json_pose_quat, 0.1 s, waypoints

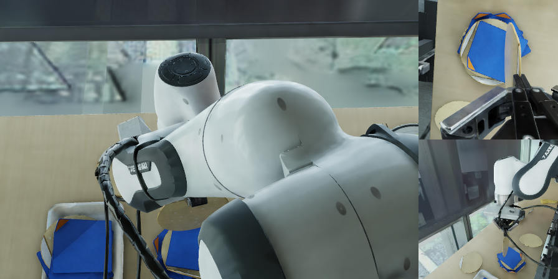R 535 218 176, 0 1 -100, 97 24 0, 3. Camera -10 190 1211, 53 0 -85, -1 -100 0
{"arm": {"position": [0.535, 0.218, 0.176], "rotation": [0.004, -0.618, -0.786, -0.001], "gripper": 0.003}}

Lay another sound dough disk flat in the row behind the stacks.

{"arm": {"position": [0.536, 0.217, 0.175], "rotation": [0.000, -0.618, -0.786, -0.001], "gripper": 0.002}}
